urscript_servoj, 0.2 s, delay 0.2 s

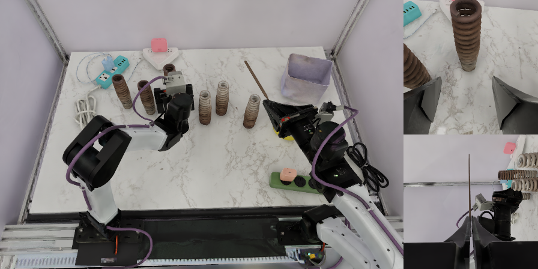R joints 21 39 31 7 0 90, 272 -154 302, 92 38 -1, -1 -1 -100, 3. L joints -37 103 50 35 -47 -12, 431 128 123, 96 19 -22, 19 -98 -1, 69. Camera -184 15 936, 49 1 -87, 2 -100 -1
servoj([0.3658, 0.6855, 0.5340, 0.1270, -0.0048, 1.5683]) # right
rq_move(247) # right
servoj([-0.6452, 1.8004, 0.8788, 0.6168, -0.8164, -0.2097]) # left
rq_move(47) # left

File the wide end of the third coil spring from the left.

rq_move(255) # right
servoj([-0.5793, 1.9353, 0.9734, 0.6703, -0.7668, -0.1895]) # left
rq_move(46) # left
